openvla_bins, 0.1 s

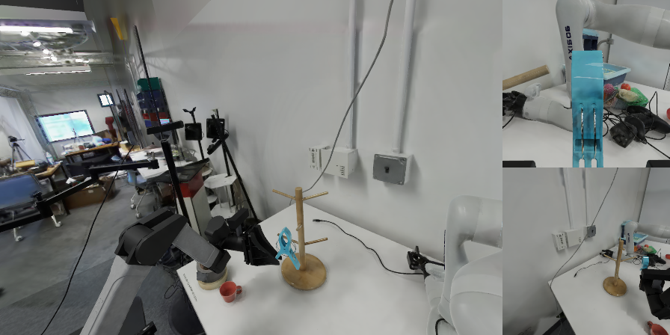R 77 278 601, 90 -5 -44, -42 23 -88, 19. Camera 641, -13 -93 -33

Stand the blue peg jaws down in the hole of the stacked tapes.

122 128 132 119 124 130 0
